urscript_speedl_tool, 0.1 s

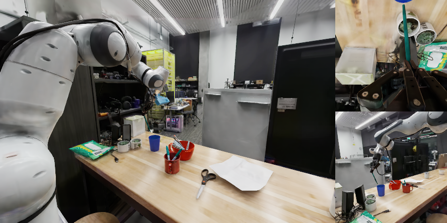R -170 195 914, -45 86 23, -47 0 -88, 5. Camera 447, 0 19 98, 100 1 0

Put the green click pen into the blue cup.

speedl(in_tool([0.094, -0.001, 0.071, 0.00, 0.00, 0.00]), a=5)
rq_move(255)
